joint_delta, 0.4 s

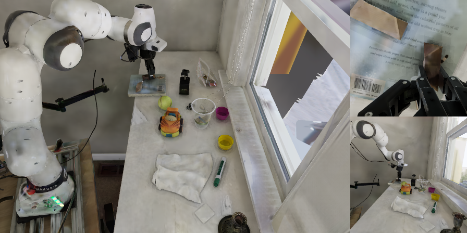R joints 12 18 27 -106 -11 123 46, 500 380 32, 1 0 -100, 2 100 0, 21. Camera 300 -603 742, 22 67 -71, 95 -32 0

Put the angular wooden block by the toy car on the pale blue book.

R499502500502504496497517
